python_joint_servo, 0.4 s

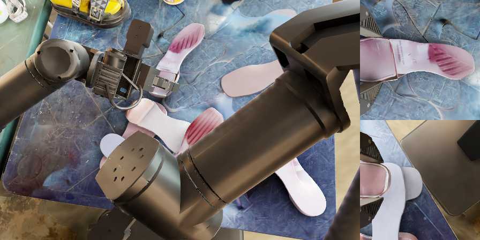R joints -93 -34 122 -153 -14 65 46, 197 -67 74, 0 4 -100, 60 80 3, 61. L joints -55 19 -66 -81 105 54 60, 495 -33 28, 34 -14 -93, -40 -92 -1, 77. Camera 158 -195 703, 31 14 -94, 4 -99 -14
right.servo_j([-1.628, -0.585, 2.130, -2.672, -0.246, 1.136, 0.798])
right.gripper.move(0.061)
left.servo_j([-0.965, 0.326, -1.144, -1.410, 1.837, 0.948, 1.055])
left.gripper.move(0.077)

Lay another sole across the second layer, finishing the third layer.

right.servo_j([-1.589, -0.513, 2.149, -2.616, -0.222, 1.129, 0.780])
right.gripper.move(0.020)
left.servo_j([-0.987, 0.333, -1.119, -1.439, 1.896, 0.966, 1.115])
left.gripper.move(0.036)
